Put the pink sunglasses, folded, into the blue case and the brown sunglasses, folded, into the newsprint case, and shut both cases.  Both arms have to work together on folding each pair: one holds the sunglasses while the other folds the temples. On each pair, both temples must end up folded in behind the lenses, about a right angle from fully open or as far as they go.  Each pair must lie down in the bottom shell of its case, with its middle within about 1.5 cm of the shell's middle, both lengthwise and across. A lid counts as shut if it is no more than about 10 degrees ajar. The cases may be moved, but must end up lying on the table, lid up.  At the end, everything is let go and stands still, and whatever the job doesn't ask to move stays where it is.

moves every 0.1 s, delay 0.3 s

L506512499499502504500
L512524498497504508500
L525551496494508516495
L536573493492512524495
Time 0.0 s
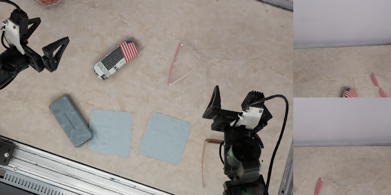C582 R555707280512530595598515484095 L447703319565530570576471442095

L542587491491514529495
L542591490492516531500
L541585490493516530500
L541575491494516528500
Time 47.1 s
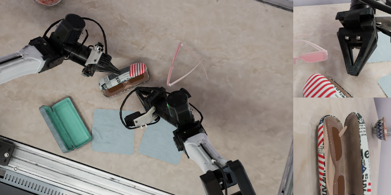C582 R495767290428543554484414548012 L484754300586533461459499409000

hold
hold
hold
hold
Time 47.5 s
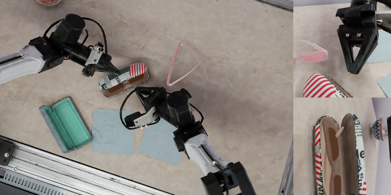C582 R495766290427543554484413547012 L484754300586533461459499409000

L507505496
L513510493500501500500
L519522490500502500500
L523535488500503501500
L518547492
L512551499
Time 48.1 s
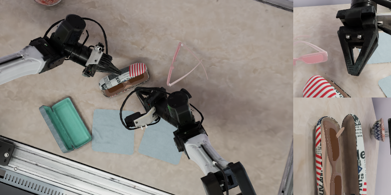C582 R495766289427543554484413547012 L485753299586532461459500409000

L507542504
L505535505
L503532503
L502531502
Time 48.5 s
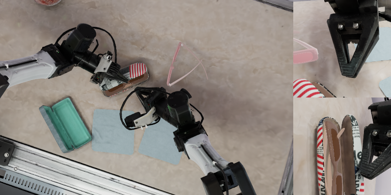C582 R495766289427543554484413547012 L489763296584533458456498410000

L501526501
L500522501
L500520500
L500519500
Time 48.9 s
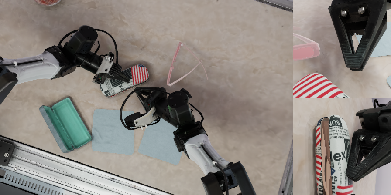C582 R495766289427543554484413547012 L490768297585532458456500410000

L499519500
L499520500499499503500
L499518500498499503500
L498518499498499504500
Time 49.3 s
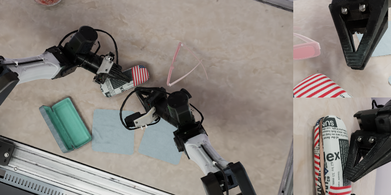C582 R495766289427542554484413547012 L490768297585532459456501410000

L498518499497499505500
L497518499497498505500
L497519499497498505500
L497519499497498506500
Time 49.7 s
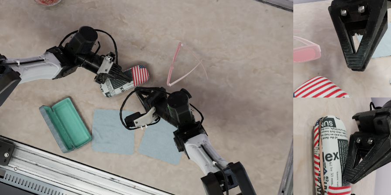C582 R495766290427542554484413547012 L491768297586529458455503411000

L496519499497498506500
L496519498497499506500
L496519498497499506500
R505492498499501501500 L495509499497499506500
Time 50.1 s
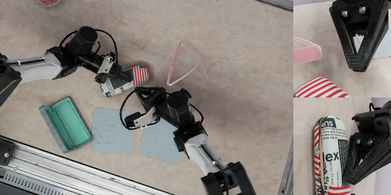C582 R495766290427542554484413547012 L491768297586529458455504411000

R510484495498502501500 L494500499497498507500
R516478496494512504500 L481479505497498507500
R521474499489522508500 L469458510497498507500
R523483507483534512507 L464449511498499505500
R524496513478543514507 L464442515
R525506517475548515508 L475456507502502498500
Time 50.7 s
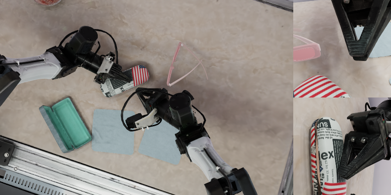C582 R496761288428541556487413547012 L489768297585531458456500410000

R525510517473551516500 L486472498500504498500
R528506519474553516505 L495481494500505498500
R529498523476555517500 L499480495501505496500
R529493525479556517506 L501478496502505495500
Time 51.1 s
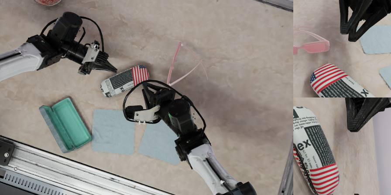C582 R501758291443544570516422561020 L480758303586535462461497408000

R530496521478556517500 L502476498502504494500
R531504517476556515505 L502477499502503494500
R532512513474556514500 L501481499502502495500
R532519509472555513500 L501486499502502497500
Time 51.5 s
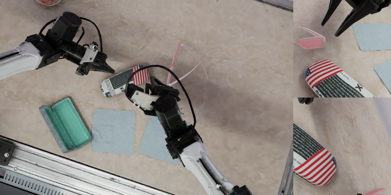C582 R505756296469553579555442560026 L479758302584536460459495409000

R533521504472554512500 L501492501
R533520500472553511500
R534518499473552510500 L499504500
R535517496474548509500 L499506499
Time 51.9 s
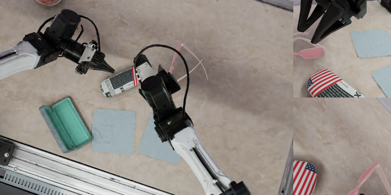C582 R508753304494566575587466536029 L479752301585533458456499410000

R538516494475546507500 L499505500
R535516489478538504500 L499505500
R528515486481530502500 L499505500
R520514482485519499500 L500505500
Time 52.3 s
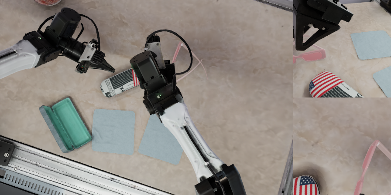C582 R511754309510581558599487502029 L479752301585533458456499410000

R514512483489512497500 L500505500
R512509487492507496500 L499504500
R511507492495505496500 L499504500
R509506495496504496500 L499504500
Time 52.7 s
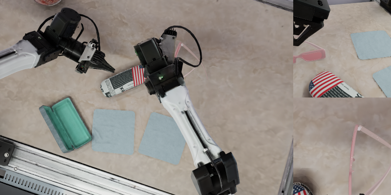C582 R516756309518589543597491478029 L479752301585533458456499410000

R508506497497503496500 L500504500
R508505497497503496500 L500504500
R507503498498502497500 L499504500
R507500500500501497500 L499504500
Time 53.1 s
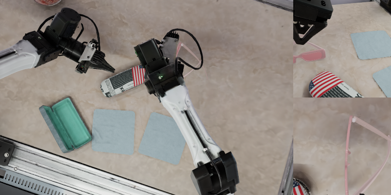C582 R517757307519590539596490475029 L479752301585533458456499410000

R505498501 L499504500
R504497502 L500504500
R502498502 L500503500
R500498501 L500503501
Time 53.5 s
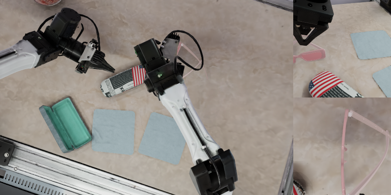C582 R518758306522591535596488473029 L479752301585533458456499410000

L500502500
hold
hold
hold
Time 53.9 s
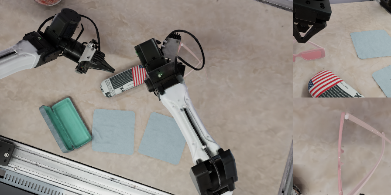C582 R519758307523590536595486473029 L479752301585533458456499410000

hold
hold
hold
R500498499
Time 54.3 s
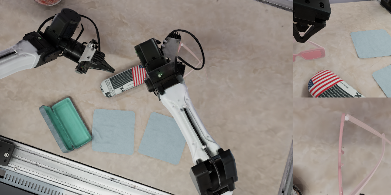C582 R519758307523590537595487473029 L479752301585533458456499410000

R499498500
R499497500
R499496500
R499496500
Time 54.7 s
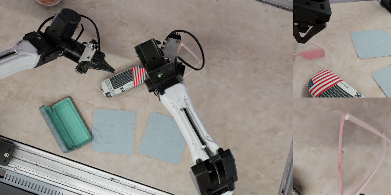C582 R519759307523590536595486473029 L479752301585533458456499410000

R500506502
R502514503
R503530506
R505541509
R505537511
R504532512
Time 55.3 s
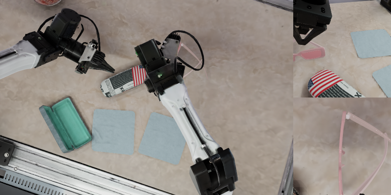C582 R519761307523590536595486473029 L479753301585533458456499410000

R501526509
R500522506
R500522502497499500500
R501523499496499499500
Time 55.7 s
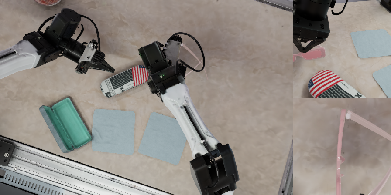C582 R521767309523589538595487473029 L479752301585533458456499410000

R501524498495499499500
R501524498495500499500
R502521497495500499500
R501514498497500500500
